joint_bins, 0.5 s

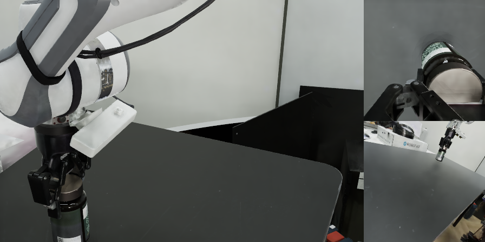R joints -2 34 -14 -105 13 139 -22, 631 -162 95, 1 1 -100, 1 100 1, 63. Camera 198 415 610, 32 -83 -46, -93 -36 0

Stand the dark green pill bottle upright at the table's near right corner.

110 103 111 93 131 136 124 69
